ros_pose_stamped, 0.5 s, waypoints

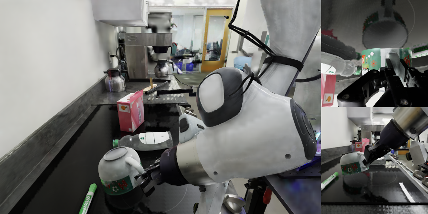R 607 213 77, 61 -42 -67, 59 81 2, 18. Camera 573 511 403, -3 -91 -40, -100 4 0
pose: {position: {x: 0.6069, y: 0.2129, z: 0.0774}, orientation: {x: 0.286, y: 0.869, z: -0.116, w: 0.387}}
gripper: {position: 0.0180}

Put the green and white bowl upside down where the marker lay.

pose: {position: {x: 0.5813, y: 0.2132, z: 0.0419}, orientation: {x: 0.299, y: 0.903, z: -0.098, w: 0.292}}
gripper: {position: 0.0000}
